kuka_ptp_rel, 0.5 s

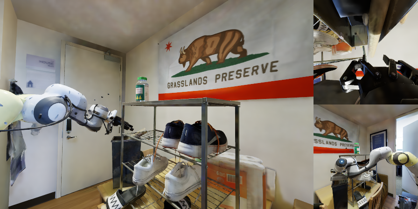R joints 31 42 9 -65 -75 124 102, 784 398 424, 84 -30 -46, 41 90 16, 70. Camera 264 -516 594, 65 76 3, 76 -65 2

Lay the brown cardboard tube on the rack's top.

PTP_REL {A1 0.96, A2 0.01, A3 -1.61, A4 0.08, A5 1.01, A6 0.53, A7 0.04}
GRIP(69.9)
